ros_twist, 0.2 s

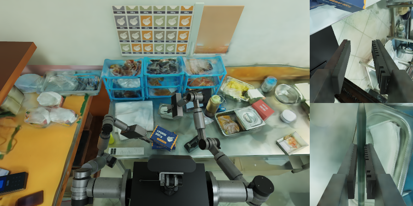R 569 -25 151, 22 36 -91, 96 6 26, 7. L 305 102 219, -15 -71 -69, -20 -66 72, 21. Camera -116 42 1284, 56 3 -83, 3 -100 -1

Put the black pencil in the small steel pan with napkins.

right_twist: {linear: {x: 0.159, y: 0.046, z: 0.064}, angular: {x: 0.86, y: 0.17, z: -0.98}}
right_gripper: {position: 0.000}
left_twist: {linear: {x: 0.000, y: 0.000, z: 0.000}, angular: {x: 0.00, y: 0.00, z: 0.00}}
left_gripper: {position: 0.022}
